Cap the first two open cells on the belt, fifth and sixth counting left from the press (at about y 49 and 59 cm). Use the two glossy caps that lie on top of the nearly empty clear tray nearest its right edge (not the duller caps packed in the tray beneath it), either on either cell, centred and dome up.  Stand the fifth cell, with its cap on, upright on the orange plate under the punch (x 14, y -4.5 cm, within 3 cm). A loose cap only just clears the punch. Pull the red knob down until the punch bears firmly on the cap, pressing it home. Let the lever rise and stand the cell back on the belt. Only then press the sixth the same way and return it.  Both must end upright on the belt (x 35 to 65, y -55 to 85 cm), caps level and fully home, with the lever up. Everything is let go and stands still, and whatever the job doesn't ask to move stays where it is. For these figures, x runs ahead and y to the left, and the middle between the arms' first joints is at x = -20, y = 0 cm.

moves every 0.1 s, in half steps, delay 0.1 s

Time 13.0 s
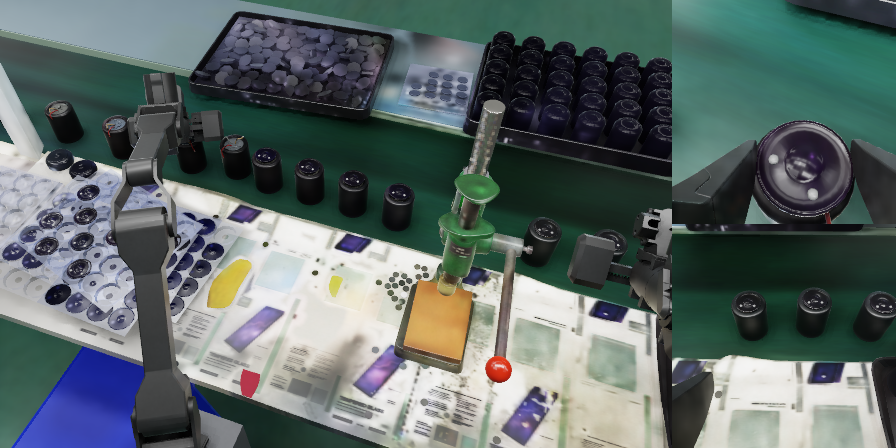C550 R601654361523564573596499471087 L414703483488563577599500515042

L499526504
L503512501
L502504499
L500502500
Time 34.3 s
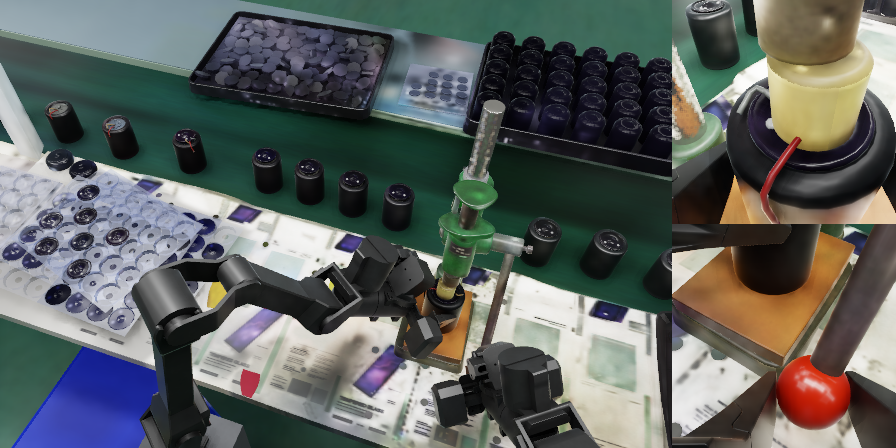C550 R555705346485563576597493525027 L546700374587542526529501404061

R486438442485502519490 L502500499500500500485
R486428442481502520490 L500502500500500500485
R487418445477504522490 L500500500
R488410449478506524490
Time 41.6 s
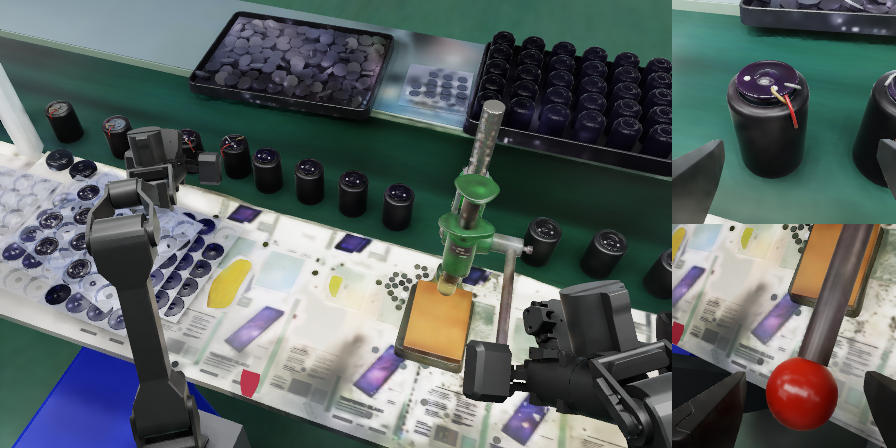C550 R550662326466579551593535509056 L417704464502542591600501498073

L488500502
hold
hold
hold
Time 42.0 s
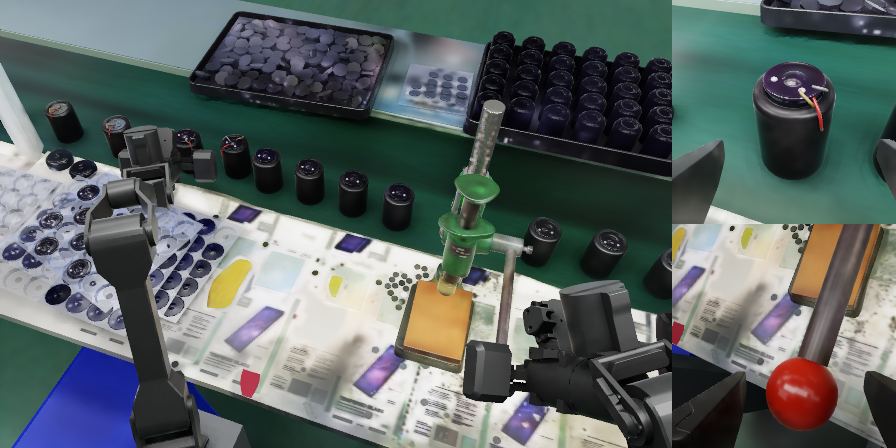C550 R550662326466579551593535509056 L414704465498542591600501502073

hold
L499514523500500500505
L498530549499500498505
L498542576
L498546587
L499536570
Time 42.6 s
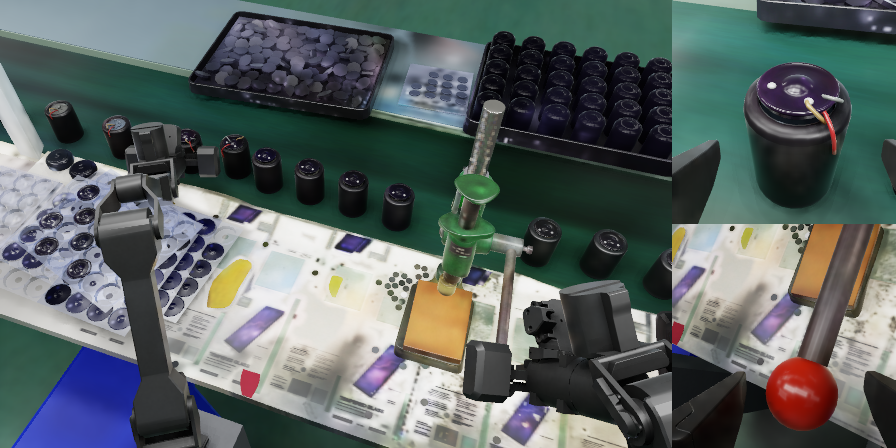C550 R550662326466579551593535509056 L414710476499542591600500501077

L500524546
L498512521
L500502508
hold
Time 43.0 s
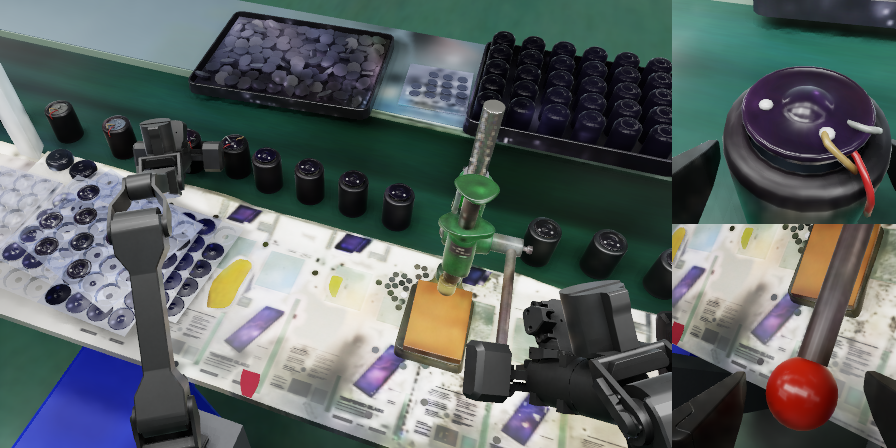C550 R550662326466579551593535509056 L414715484499543591600500501077

hold
hold
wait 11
L499500498500500500468
L499500498501500502468
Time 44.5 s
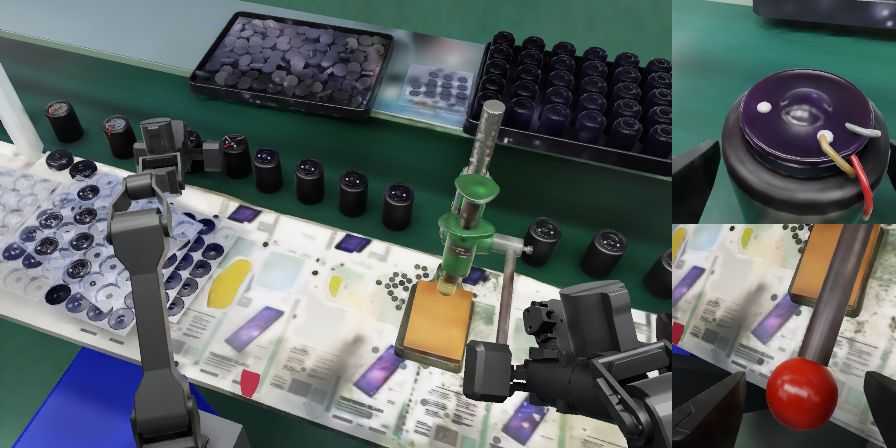C550 R550662326466579551593535509056 L414715484499542591600500501070

L500502500500500500481
L500502500500500500486
L502500499500500500486
L500500500500500500486
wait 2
L499466498
L501438496
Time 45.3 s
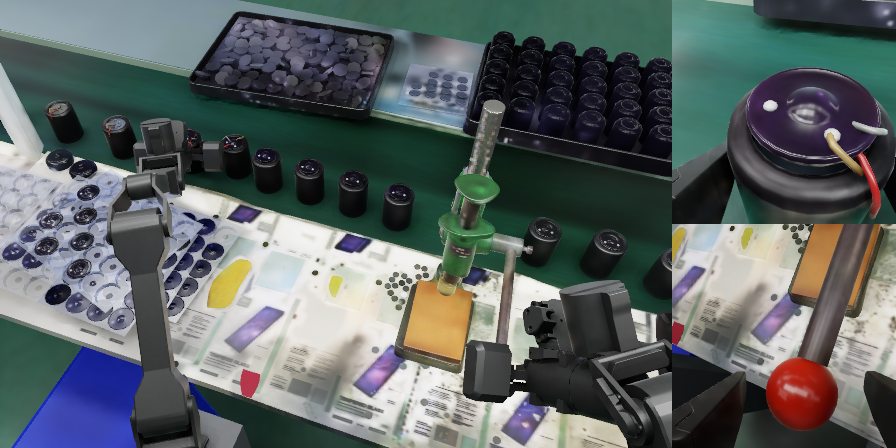C550 R550662326466579551593535509056 L414715483499543590600500501060

L502416458
L503412422
L517436392500504500490
L528452382500506500490
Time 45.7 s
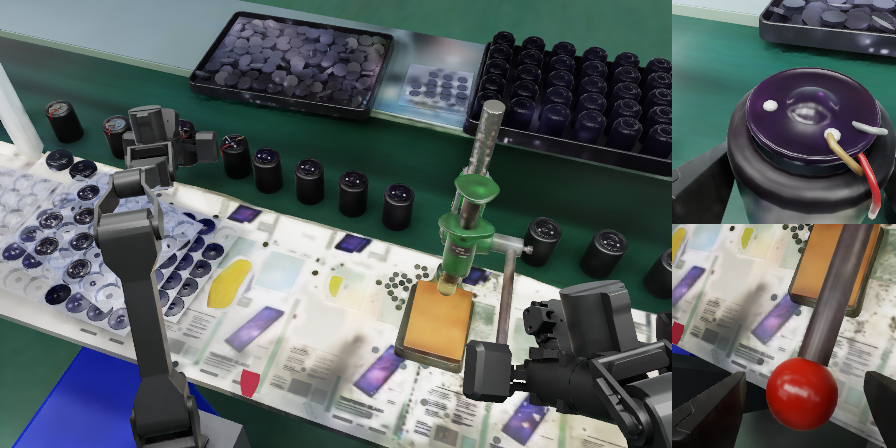C550 R550662326466579551593535509056 L415700473499543590600500502060

L562474391500512500490
L586488400501516502490
L606498409501522502490
L605504413500524500490
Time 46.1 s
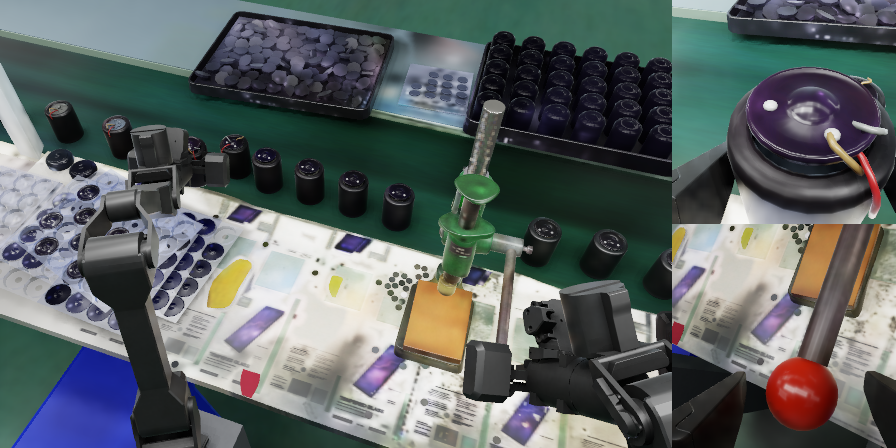C550 R550662326466579551593535509056 L428695452507543590600500493060

L606506417500526500490
L608504416502526499490
L609502414502528499490
L607504414500530500490
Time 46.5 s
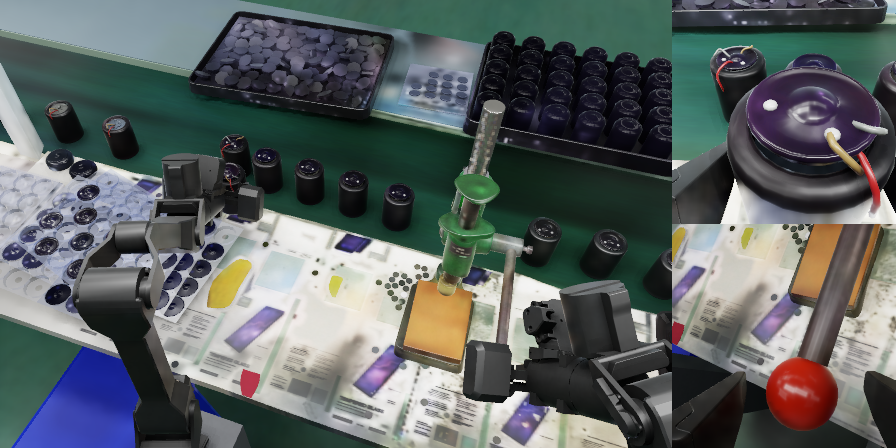C550 R550662326466579551593535509056 L450696434522543587597500475060

L607504414500532500490
L607504414500534500490
L609504414500536500490
L608502416502538499490
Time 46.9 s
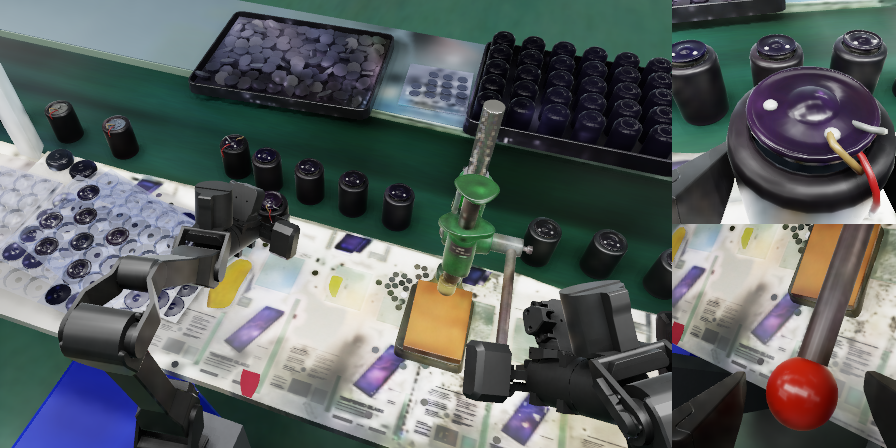C550 R550662326466579551593535509056 L472696417542543580589500454060

L609504412500540500490
L609504412500540500490
L609502414502542499490
L607504412502542499490
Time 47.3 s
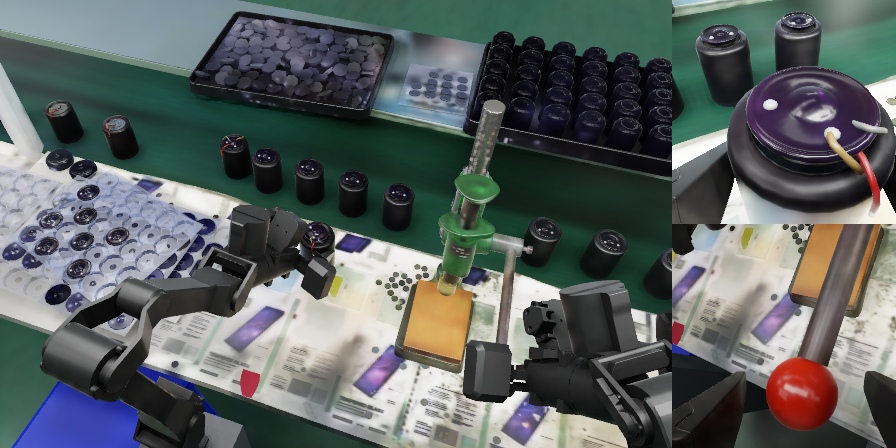C550 R550662326466579551593535509056 L494697399562543565572500431060

L609500412502544499490
L609500412500544500490
L606502415500542500490
L604500416502540499490
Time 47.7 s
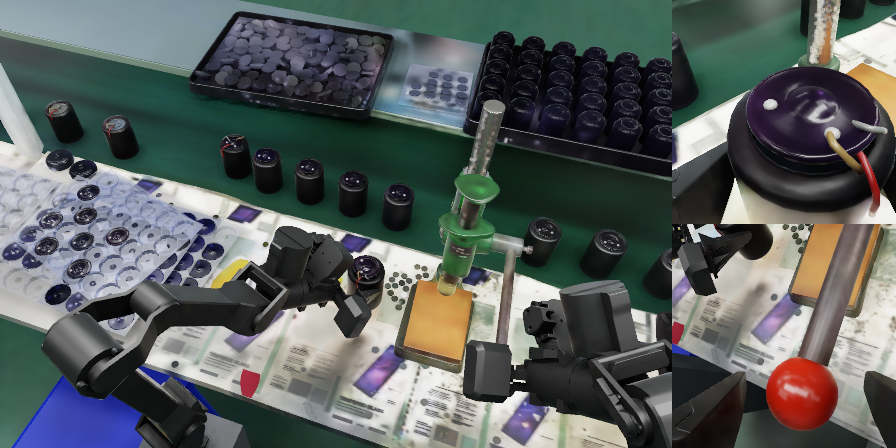C550 R550662326466579551593535509056 L516698381579543544549500413060

L582500433500532500490
L560498452500524500490
L529500478500512500490
L510500493
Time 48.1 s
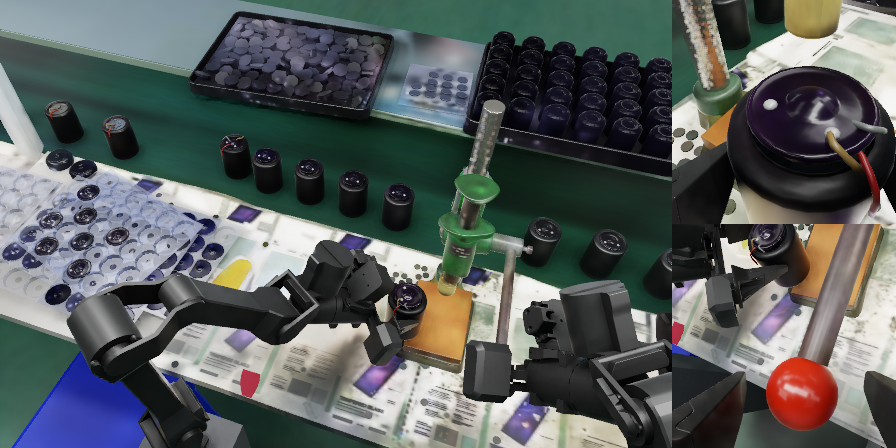C550 R550662326466579551593535509056 L530699369586543527530500405060

hold
L501496502
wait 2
L516506503
L528514508
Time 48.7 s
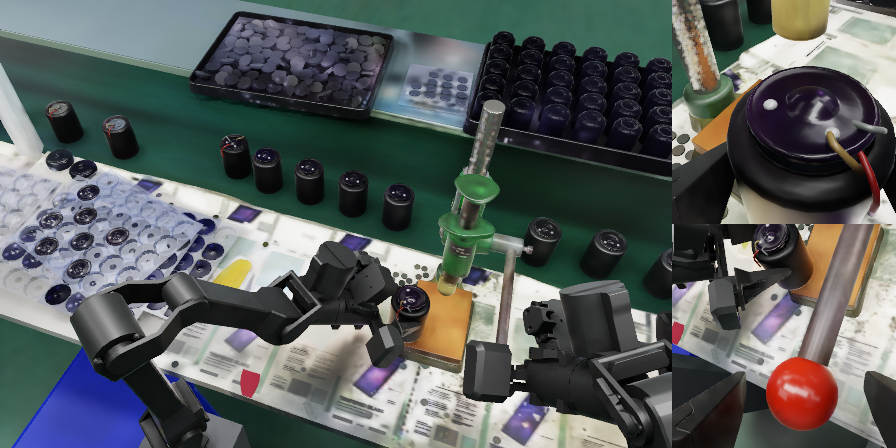C550 R550662326466579551593535509056 L531699369586543526529500404060

L539510511
L545504515
L547502517
L546500515
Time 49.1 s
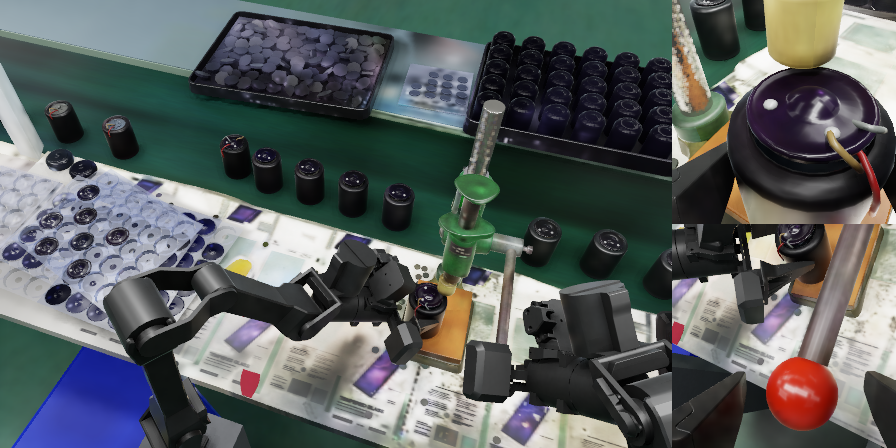C550 R550662326466579551593535509056 L540700372587542526528501404060

L535500510
L525502507
L512502505
hold
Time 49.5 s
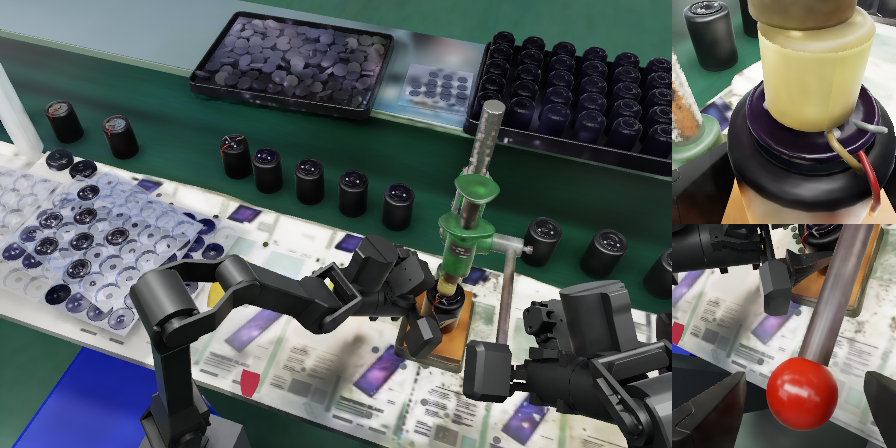C550 R550662326466579551593535509056 L546700374587542526528501404060

hold
hold
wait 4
R500500500500500500470 L500502500500498500515
R501502502500500500470 L499502498500500500515
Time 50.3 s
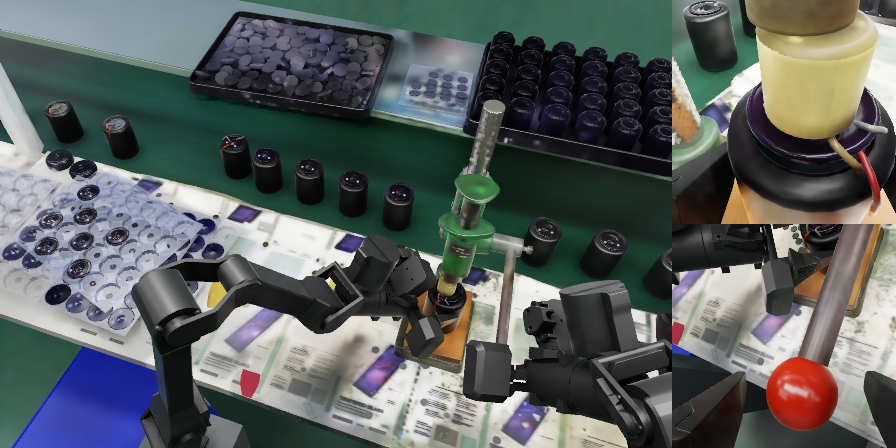C550 R550662326466579551593535509049 L546700374587543526528501404060

R500502500500500500484 L498502501500500500512
hold
hold
hold
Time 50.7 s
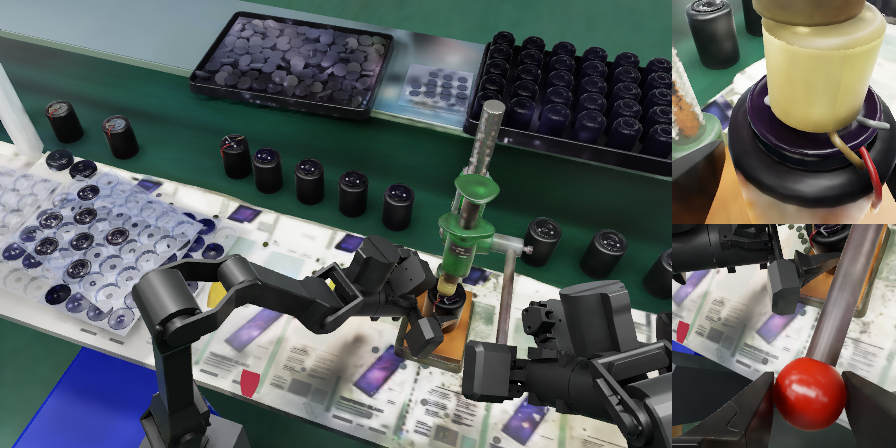C550 R549662326464578551593536510029 L546700374586543526529501404072

R503500501499502498506
hold
hold
hold
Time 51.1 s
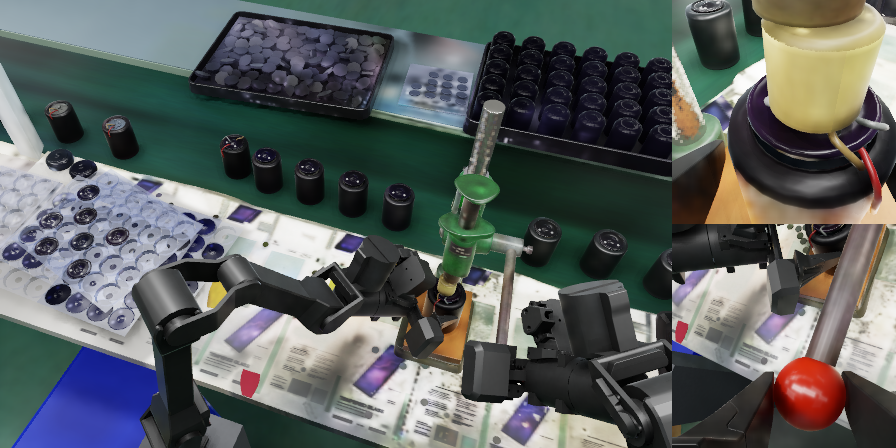C550 R549662326465579551593535510029 L546700374586543526529501404072

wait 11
R498514501504498499490
R498528501507496496490
R499554504514494491490
R502570508519494488488
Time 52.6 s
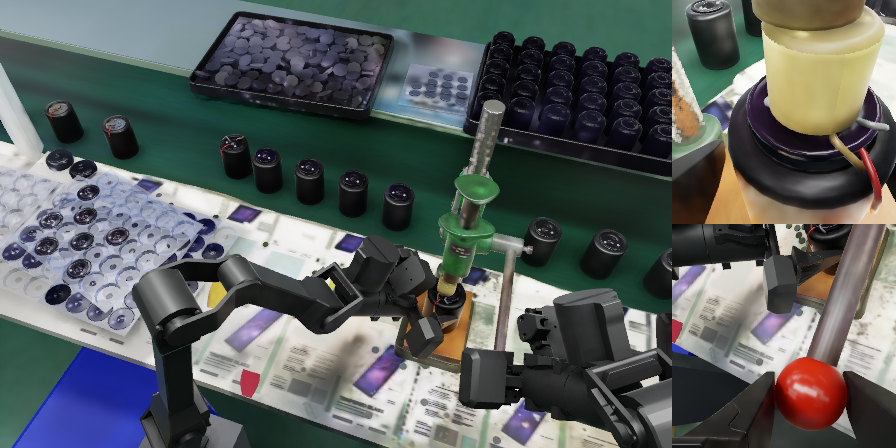C550 R549666326466578553594533512028 L546700374586543526529501404072

R505588517522494483488
R507594529525494480489
R511596541526494477490
R513592548526494475490
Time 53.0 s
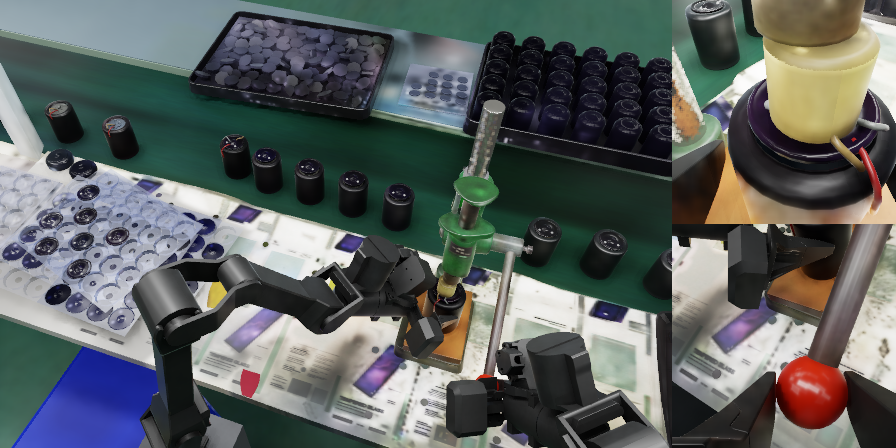C550 R550684330472573563596519521028 L546700374586543526529501404072

R515582556524496476490
R517574562522498476490
R517560562519500480490
R517550562517502482490
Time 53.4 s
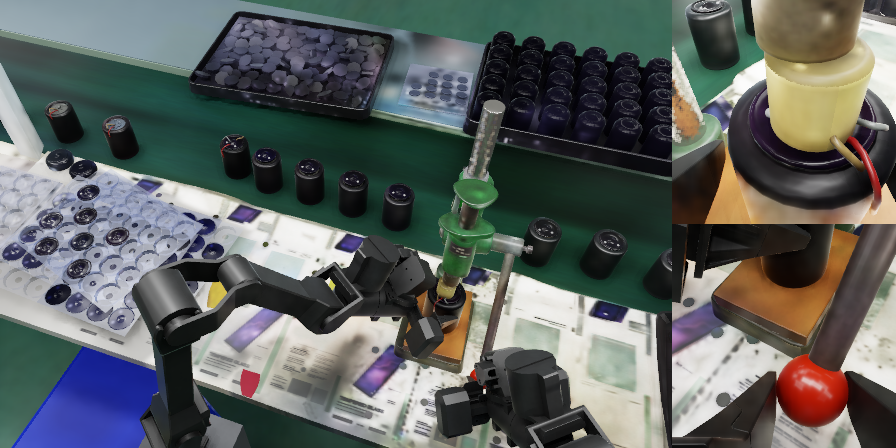C550 R554701341482566573597500524027 L546700374586543526529501404072

R512532545513502488490
R508518531508500491490
R502506514
R500500506
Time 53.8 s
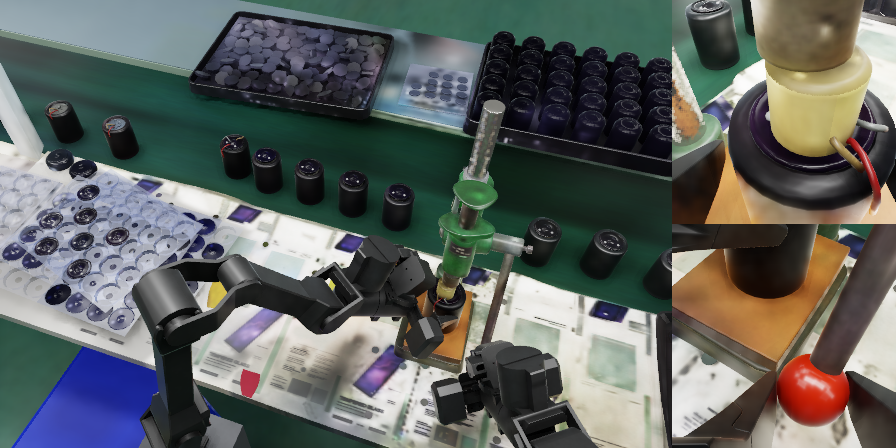C550 R556707349488562578597490523027 L546700374586543526529501404072

hold
hold
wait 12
R495490489499498504490 L500500500500500500473
R492482480496498508490 L500498500500500500473
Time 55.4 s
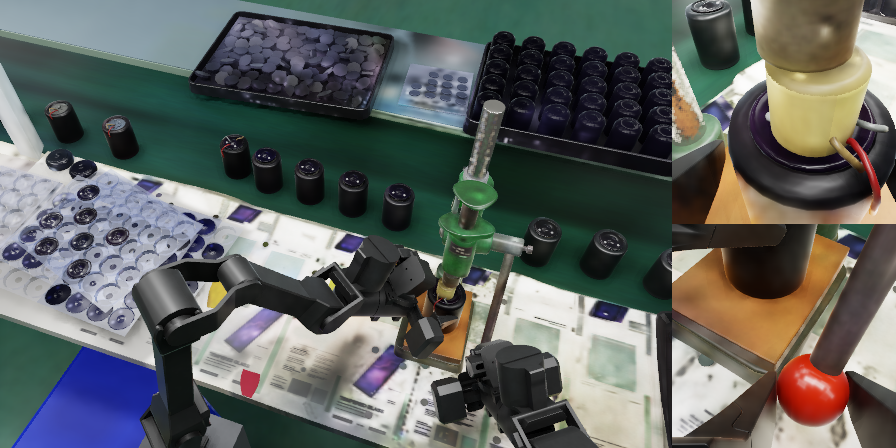C550 R556707349487562578597490524027 L546700374587543526529500404067

R486464462491498513490 L500500500500500500483
R484452448488498516490 L499500498500500500485
R482438441484500522490 L499500498500500500485
R482428441482502522490 L500502500500500500486
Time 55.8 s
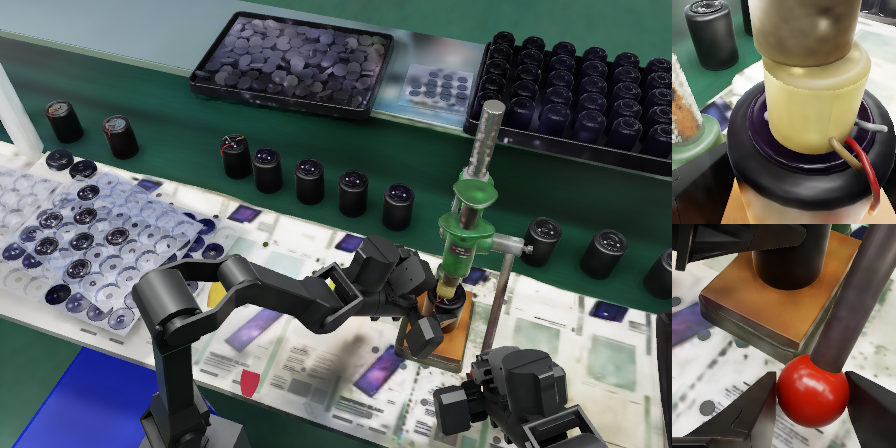C550 R553700340481566573597500525027 L546700374587543526529501404060

R483416445480502523490
R486410448478504524490
R489406459476506524490
R491406469475508522490
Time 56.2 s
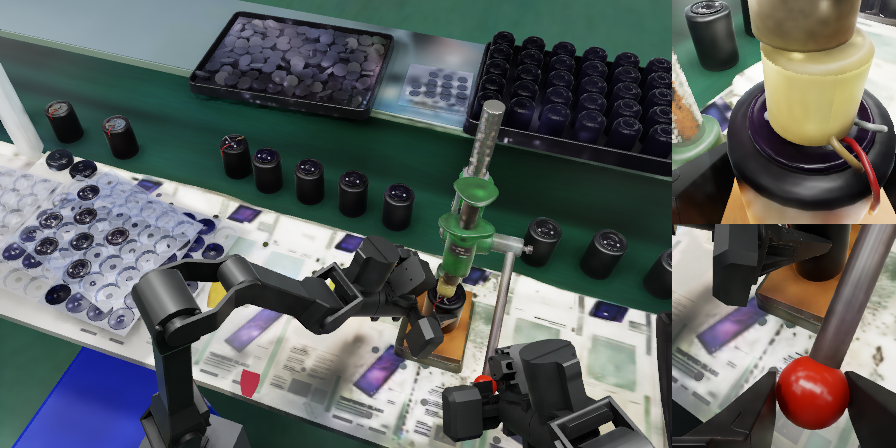C550 R550683330472573563596518522027 L546700374587542526529501404060

R494414481477508520490
R498422486478508515490
R500442494483506512490
R501458497488504508490
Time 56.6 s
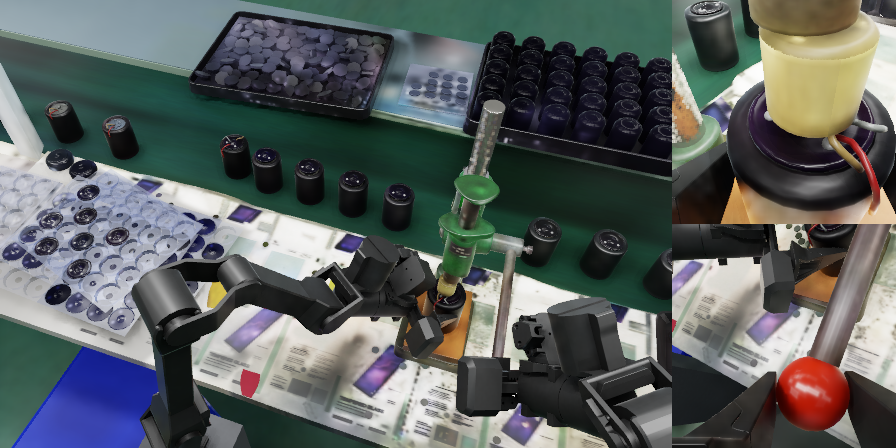C550 R549666326465578553594533513027 L546700374587542526529501404060

R500482500493502504490
R502494499
R502500499
hold
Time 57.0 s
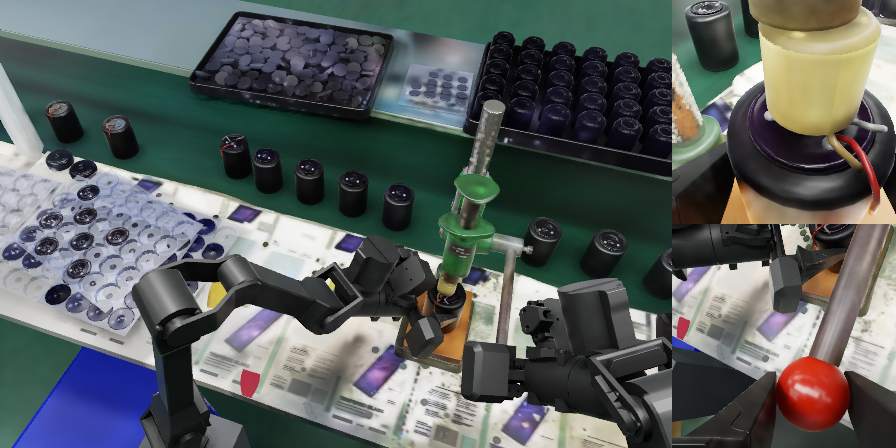C550 R549662326464579549593535511027 L546700374587542526529501404060

R500500500500502500530 L485496500
R500500500500502500530 L469494501
R500500500500502500521 L427496508500498500490
R495498497 L396494515502496499490
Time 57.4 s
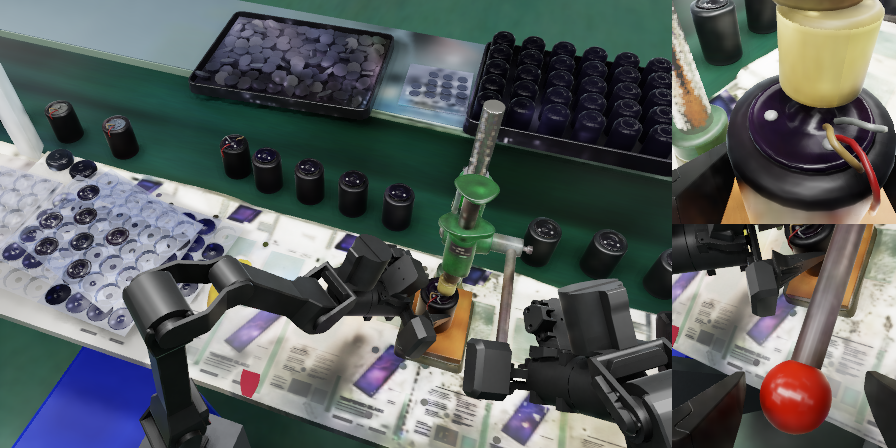C550 R551663326467580551594534507056 L541700374586543527529500404060

R503486489 L382496545502480499490
R511470482503498501500 L382492572502464499490
R520452469 L382490587500456500490
R525440459 L382490591499454498490
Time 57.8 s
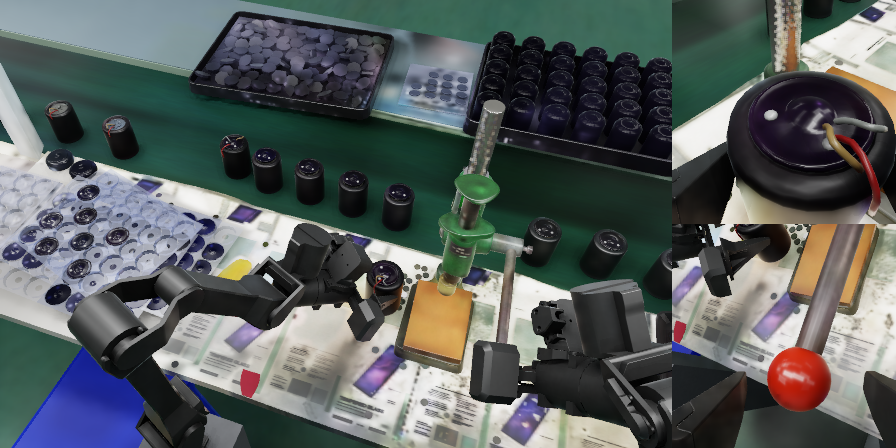C550 R552659324466579551593535508055 L518699384580543541545501411060

R522446462 L384490591501454497490
R516458472 L383490589502454499490
R507480487 L383490589502454499490
R503494497 L381490589502456499490
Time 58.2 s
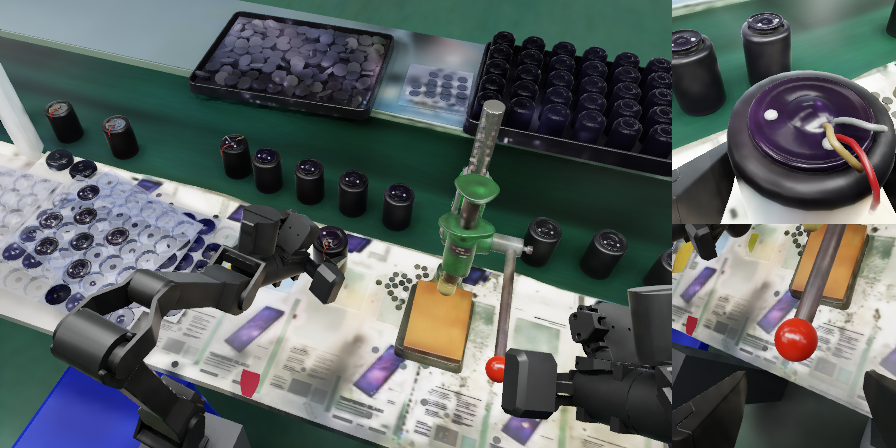C550 R556649317466578552593535509055 L494698402563543564571501429060

L381488589502458499490
L383488589502460499490
L383488589502460499490
L381488589502462499490
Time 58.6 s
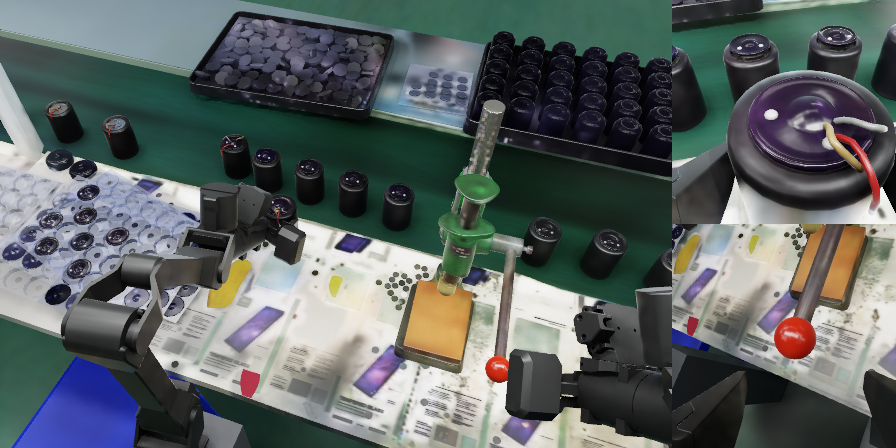C550 R556648316466578552593535509055 L470697420542543580588501453060

L381486589502464499490
L382488587502466499490
L381488589502468499490
L383486589502470499490
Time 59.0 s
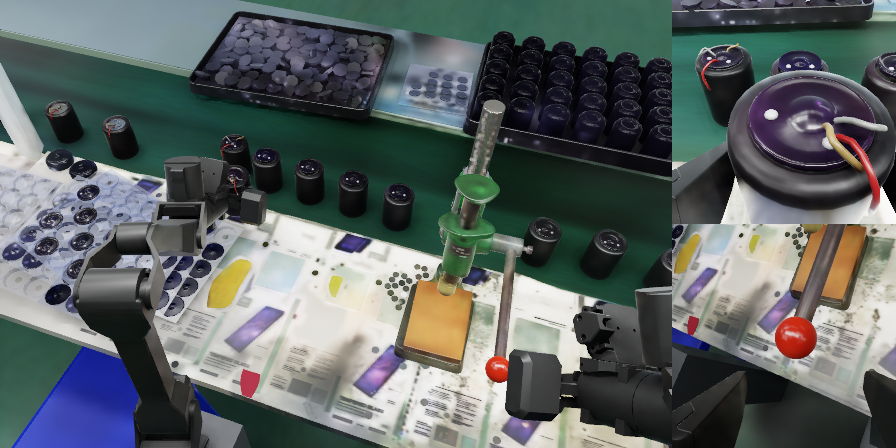C550 R556648316465578552593535509055 L446696438521543588597501477060

L383486589502472499490
L383486589502474499490
L399502600502480499490
L415516612503484501490
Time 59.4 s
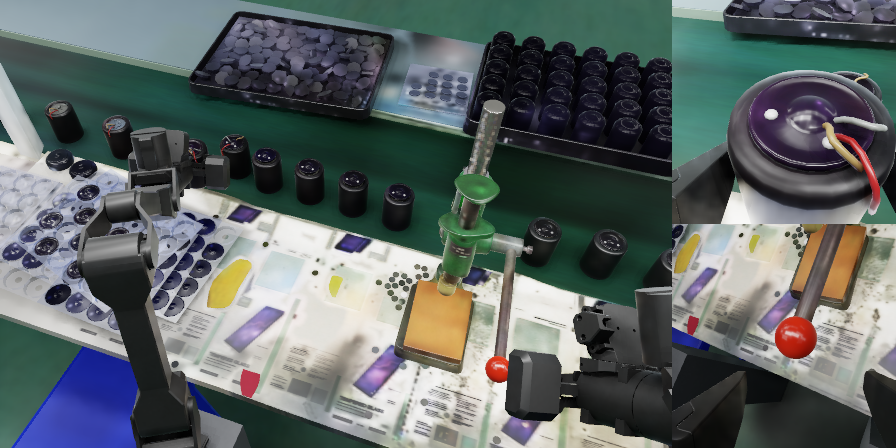C550 R556648316465578552593535509055 L423696456504543590600500495060

L451544620500490500490
L477556622
L495564592
L499566559
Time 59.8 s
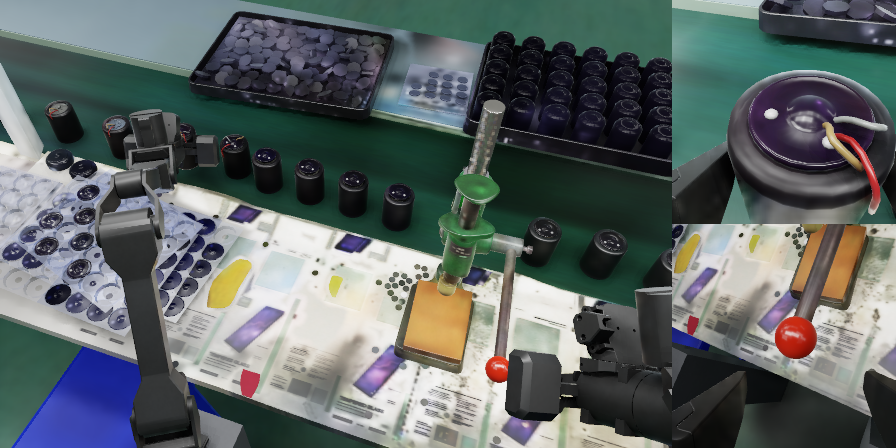C550 R556648316465578552593535509055 L414707478499544590600500501060

L496546528
L500528513
L499506504
hold
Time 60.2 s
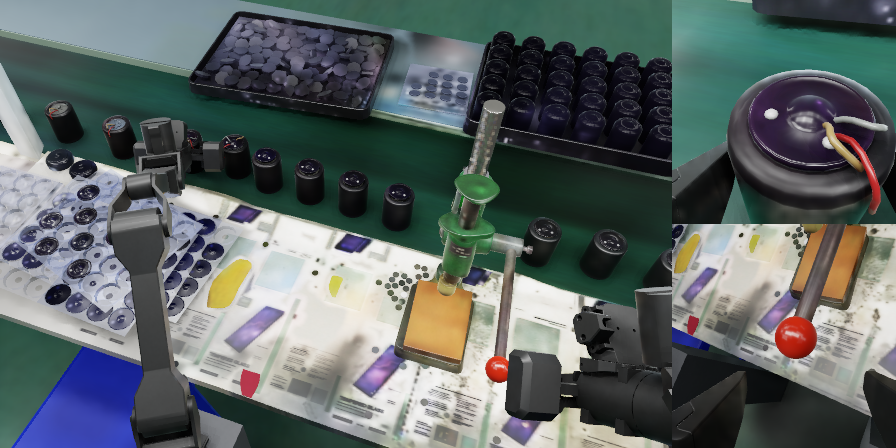C550 R556648316465578552593535509055 L414715484499543590600500501060

hold
hold
L500500500502500499518
L500500500502500499519
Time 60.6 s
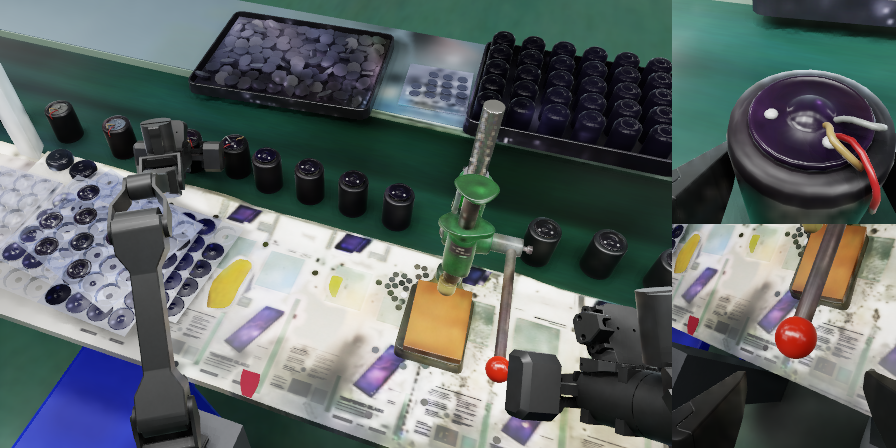C550 R556648316465578552593535509055 L414715484499543590600500501061

L499502498500500500515
hold
L500494500
L500496500
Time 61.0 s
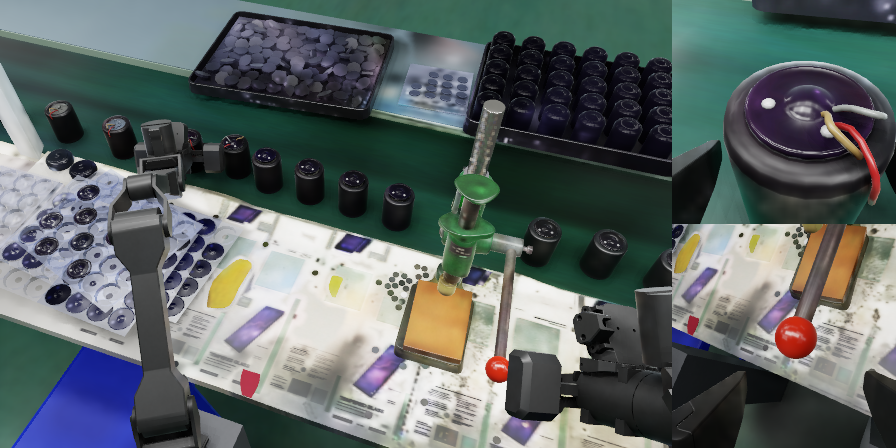C550 R556648316465578552593535509055 L414716484499543590600500501075

hold
hold
L500484473
L500464448
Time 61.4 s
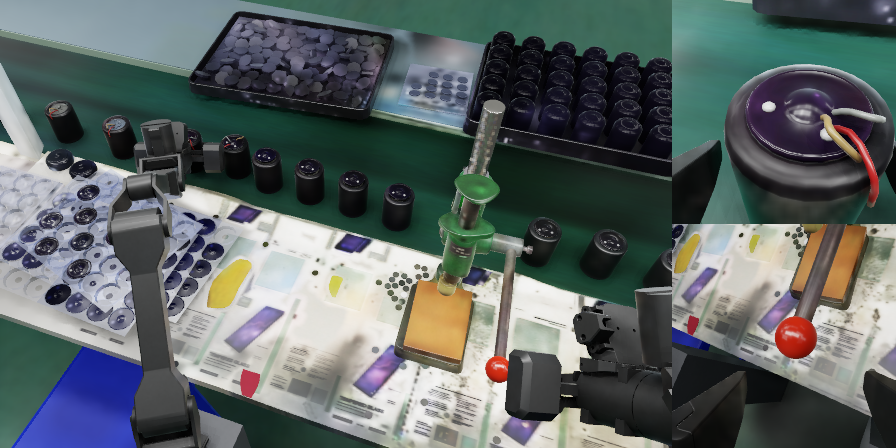C550 R556648316465578552593535509055 L414716483499543590600500501075

L500444418
L503432401
L502442413
L501456437
